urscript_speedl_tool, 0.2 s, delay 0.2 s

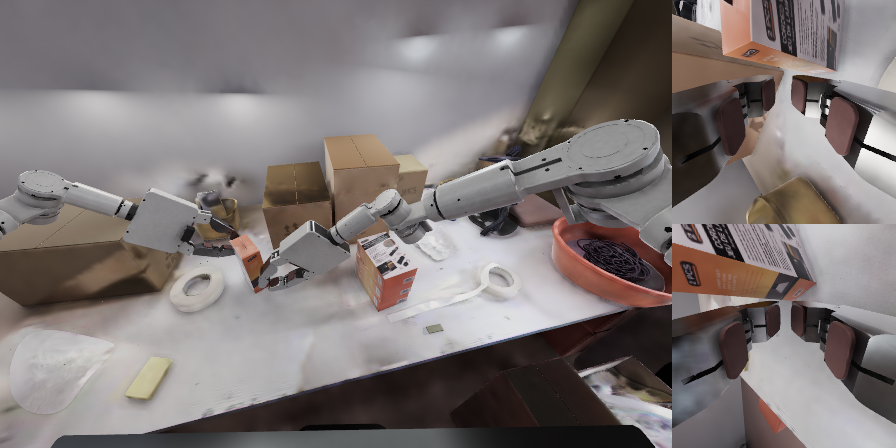R -228 572 437, -75 66 1, 66 74 13, 24. L -348 530 565, 68 68 26, -54 71 -45, 31. Base. Camera 638, -1 62 79, 100 2 0

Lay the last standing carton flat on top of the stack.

speedl(in_tool([0.015, 0.001, 0.012, 0.03, -0.06, 0.03]), a=5) # right
rq_move(193) # right
speedl(in_tool([0.016, 0.036, 0.038, 0.03, 0.05, 0.03]), a=5) # left
rq_move(171) # left
set_base([0.000, 0.000, 0.00])
